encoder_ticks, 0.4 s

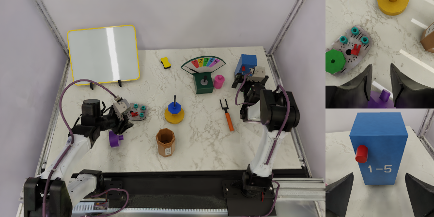R joints -8 121 45 74 1 -1, 510 -368 81, 99 -13 -4, -13 -99 0, 86. L joints -6 59 30 -13 41 32, 256 179 119, 49 -71 -50, -83 -56 -1, 29. Camera -165 11 963, 50 3 -87, 0 -100 -3
1959,3423,2558,2885,2058,2031,86,1982,2718,2392,1901,2512,2413,29

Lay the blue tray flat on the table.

1958,3463,2638,2813,2058,2032,86,1982,2718,2392,1901,2512,2413,30
